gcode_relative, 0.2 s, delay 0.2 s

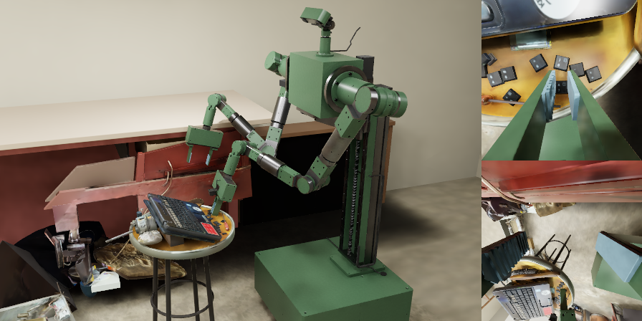R 394 -398 128, 28 1 -96, -96 -3 -28, 86. L 411 -91 17, 35 -2 -94, -6 -100 0, 15. Camera 938 1681 909, -32 -88 -34, -94 34 0

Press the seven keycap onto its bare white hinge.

T2 G91 G1 X0.6 Y-0.9 Z1.6 A-0.1 B-0.1 C0.0 S6.0
